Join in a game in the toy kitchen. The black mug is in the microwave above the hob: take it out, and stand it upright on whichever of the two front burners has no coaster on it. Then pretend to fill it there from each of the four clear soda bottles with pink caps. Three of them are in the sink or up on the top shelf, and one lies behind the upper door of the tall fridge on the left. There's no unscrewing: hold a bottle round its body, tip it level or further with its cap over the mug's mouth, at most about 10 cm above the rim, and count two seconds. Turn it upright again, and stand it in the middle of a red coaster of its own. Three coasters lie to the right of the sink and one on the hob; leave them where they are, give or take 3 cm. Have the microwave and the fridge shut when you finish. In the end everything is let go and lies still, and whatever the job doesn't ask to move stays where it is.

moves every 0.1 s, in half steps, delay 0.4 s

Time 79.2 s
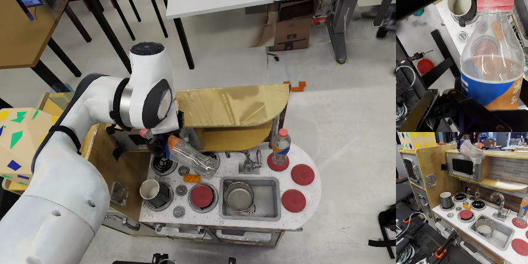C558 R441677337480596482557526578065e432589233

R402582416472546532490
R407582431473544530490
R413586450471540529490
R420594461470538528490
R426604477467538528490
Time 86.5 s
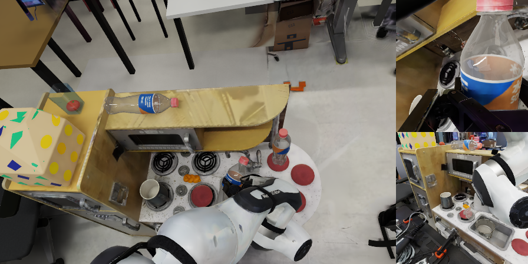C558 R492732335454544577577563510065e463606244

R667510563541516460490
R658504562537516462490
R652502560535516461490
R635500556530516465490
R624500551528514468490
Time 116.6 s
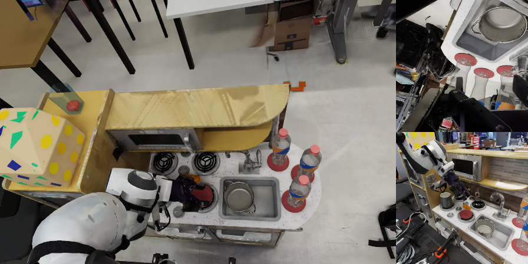C558 R456732318568574500468529590062e430596239

R348434385486436539500
R349430395491434535500
R351426403494432530500
R351420427502430526500
R354418446510430521500
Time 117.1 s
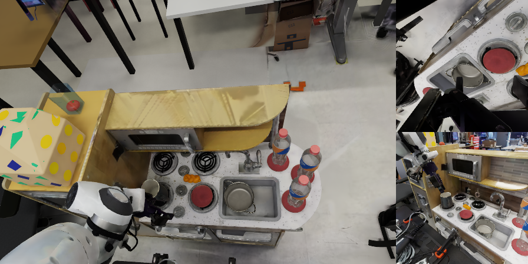C558 R423723304539592508431523569062e432582222

R361418470516434516500
R369420487521440512500
R384426505524448507500
R396432515526454505500
R417442524524462499500
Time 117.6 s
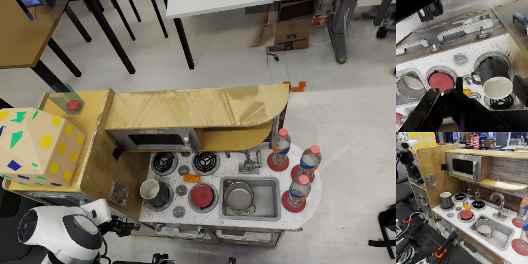C558 R391710296514597522405506532062e431574207

R431450528523468498500
R447462525518476498500
R456474519516480498500
R473488508511488498500
R483500501506494499500
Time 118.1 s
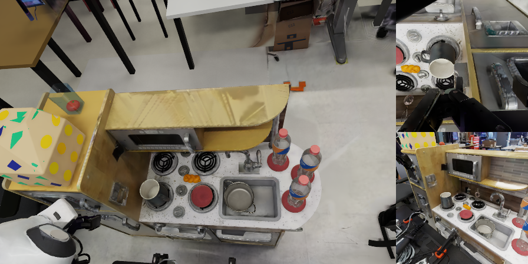C558 R370698301500592538400498504062e429573201

R489506495
R493506493
R493506493
R494506491
R494506491
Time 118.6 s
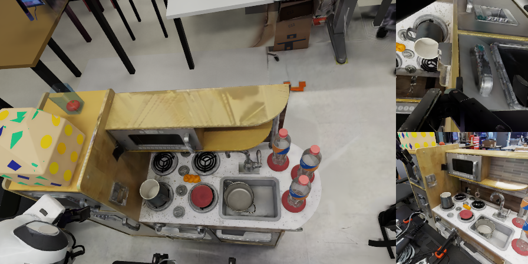C558 R366693304497590544400499495062e429573202

R496504492
R499502494
hold
hold
hold
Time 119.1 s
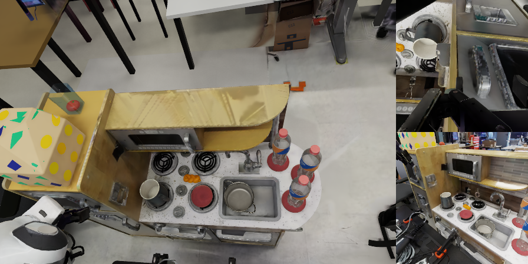C558 R365694303497590544400499495062e429573202

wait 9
R503512507
R503526514
R503540521
R498552528
R494558534
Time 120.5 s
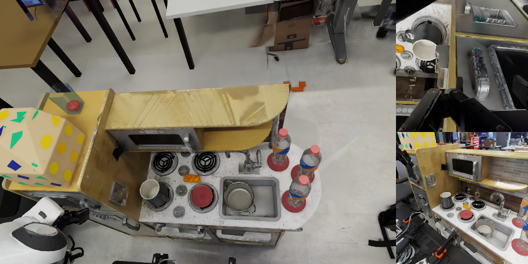C558 R365695303497590544400499496062e429573203

R488558540
R486552539
R483546537
R483532529
R483520522
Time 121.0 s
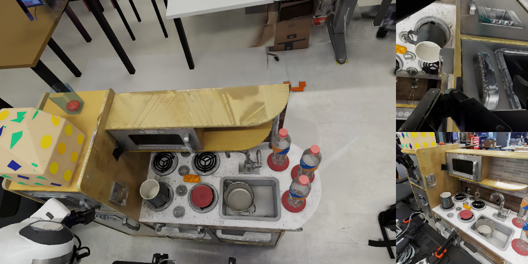C558 R367702305499589545400501496062e428575208

R483510518
R484506513
R487504513501498503460
R489506509499498502460
R493508507499500502460
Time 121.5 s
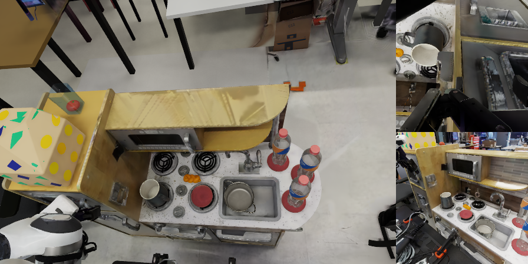C558 R367707308498590544400500496062e427578214

R497506505500500500460
R499504502500500500460
R500500500500500500469
R501498498500500500477
R503498499500500500480
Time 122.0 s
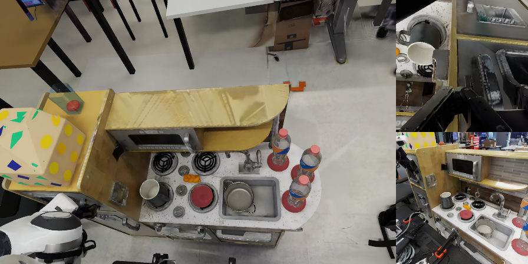C558 R365708310497590544400499496032e427579216

R503498499500500500480
R503498499500500500480
R494498469494508498490
R484498441488514499490
R469498412484522499490
R456498389484524499490
R453498390486518500490
R452498399490512501490
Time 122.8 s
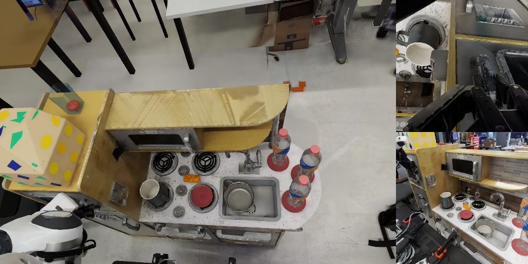C558 R364708309498590543400499498021e426579215

R460496423494504501490
R470496444
R476496460
R482496466
R481496468
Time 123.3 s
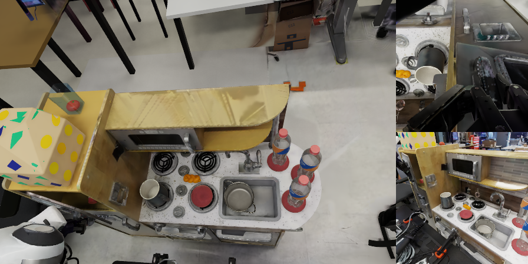C558 R360708297504593537401500512021e424577211

R481496468
R481496468
R481496468
R485500468494484501533
R488504468493474500533
R489508459490462501533
R497512457489456498524
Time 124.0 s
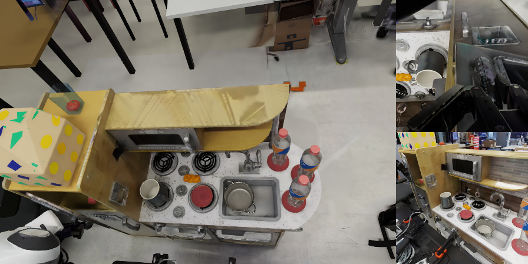C558 R359708296504593537401499513021e424577210

R506514458489456498516
R512514460491458499507
R520508463494464498460
R527502463496468499460
R557486466501482503460
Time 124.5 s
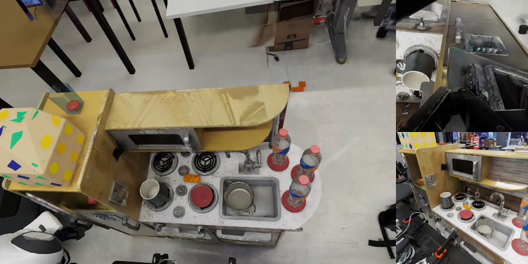C558 R356710292497594534400499493054e425577210

R585468466504494505460
R621450465512508508468
R646436465515516510477
R643428465515520510486
R632424468513522509495
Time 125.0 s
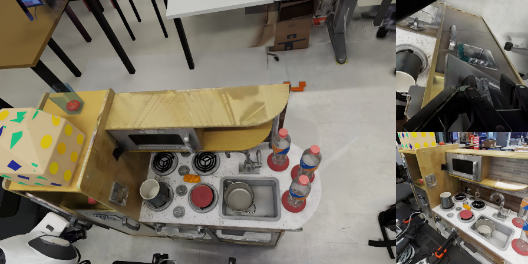C558 R359711289488595530403495477024e427575207

R589414478509526508500
R550406486501528510500
R512394501490530515500
R488386514479530517500
R482390527470520523500
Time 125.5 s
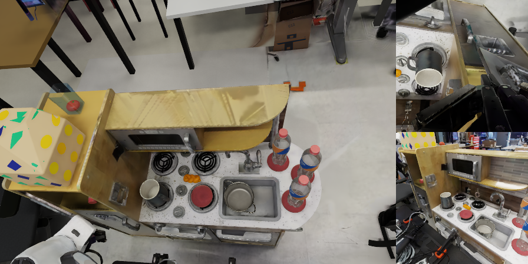C558 R380701288485591538401487490000e433571192

R486398536467510528500
R493422536468500529500
R495442533470496528500
R487468527475492524500
R477484528477492521500
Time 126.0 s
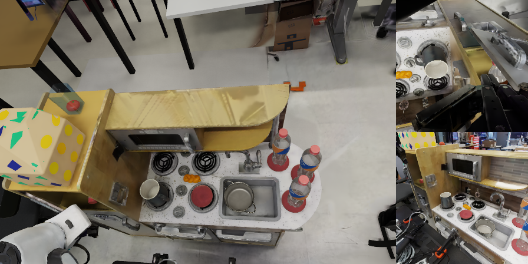C558 R379681293479592533404474511000e440570181

R465506527483492515500
R458520530485492512500
R452536528488492507500
R451544527489492505500
R452548526492494504500
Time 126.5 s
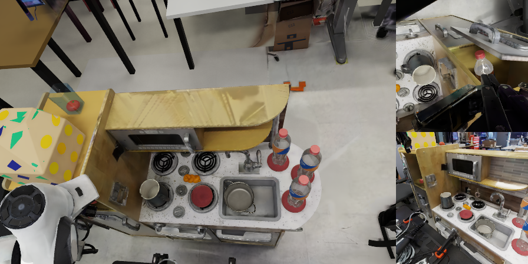C558 R379672301465591521409461516000e442570186

R453546527495494504500
R455542521498494503500
R458538513
R458526487498492503500
R461514462499490504500
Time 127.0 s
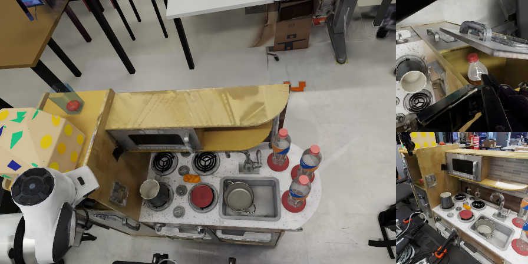C558 R372679306462591516410460516000e435571195

R455502434500476507500
R450498409502462508500
R443496387501452513500
R436492373500446514500
R426490366498444518500
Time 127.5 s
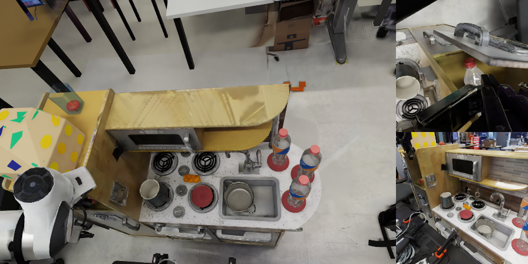C558 R365685306462591514409460513000e431572199

R417488368499444519500
R406488378498448521500
R401488386497450522500
R402490401496456521500
R406490418496460521500
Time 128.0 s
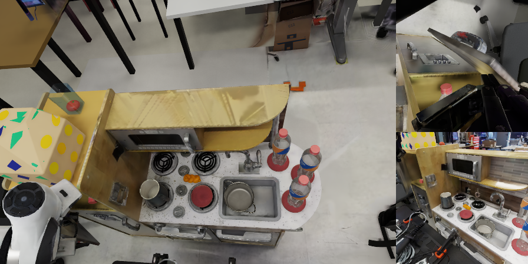C558 R353685289454589503412455485000e431572196

R421492442495468518500
R433494460494474516500
R454496475495482511500
R471498483496488509500
R480496487496492507500
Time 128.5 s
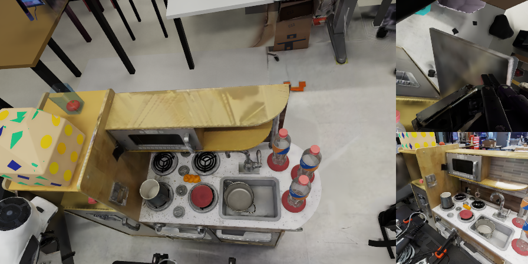C558 R336684274446584490423446465000e429572195

R484496484496494507500
R487494484496494507500
R487494484496494507500
R489496488497496505500
R494498494
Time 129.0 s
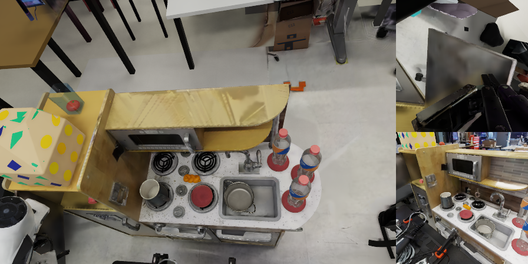C558 R332685273445582487427444461000e427572197

hold
hold
hold
hold
hold
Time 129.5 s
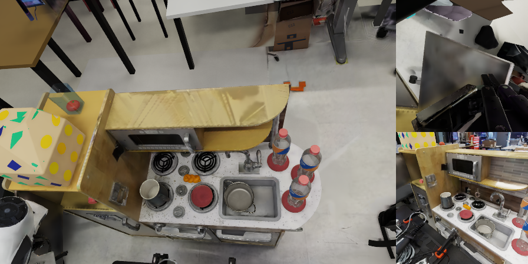C558 R330684271443580484429442460000e426572197

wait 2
R523500506
R545500511
R574496523506506494540
R595494530512510489540
R611484535524520478540
R618474543535532468540
